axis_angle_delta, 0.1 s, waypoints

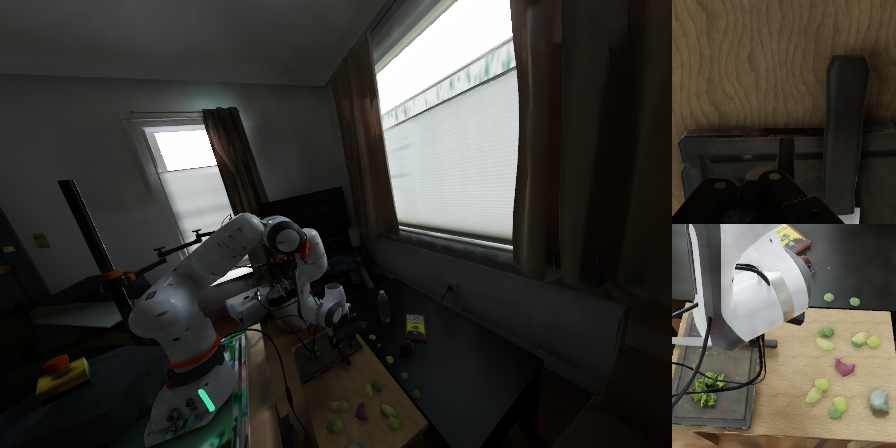R 478 98 99, -1 2 -100, -100 3 1, 55. Camera 255 -620 885, 37 90 -22, 89 -41 -18

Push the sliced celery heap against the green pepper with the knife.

position: -0.2 0.0 -1.1; rotation: -0.39 -0.22 0.89 2.7; gripper: 5.5
